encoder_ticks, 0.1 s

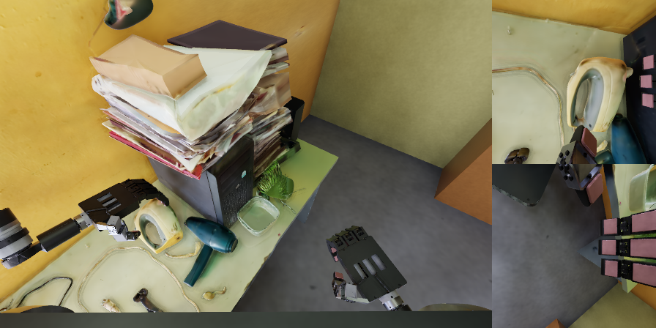R joints 94 -53 -142 -113 -71 35 82, 363 -288 143, 30 78 -54, 89 -44 -15, 48, tips -26 91 161, -30 138 166, -36 162 144, -32 181 117. L joints 34 30 166 97 -18 1 130, 502 374 156, -15 -85 -51, -90 -10 43, 110, tips -33 -93 162, 37 -210 207, 31 -236 182, 32 -255 151. Torso joints 20. Base. Camera 110 -1 908, 67 0 -75, 0 -100 0
3118,1442,427,758,1243,2449,2979,48,-26,91,161,-30,138,166,-36,162,144,-32,181,117,2432,2395,3932,3147,1840,2062,3526,110,-33,-93,162,37,-210,207,31,-236,182,32,-255,151,20,0,0,2048

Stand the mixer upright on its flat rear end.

3118,1441,427,757,1246,2449,2972,47,-27,91,161,-30,139,166,-36,162,144,-31,182,118,2435,2457,3932,3074,2073,2086,3306,110,-33,-92,163,37,-211,208,31,-236,182,31,-255,151,24,0,0,2048
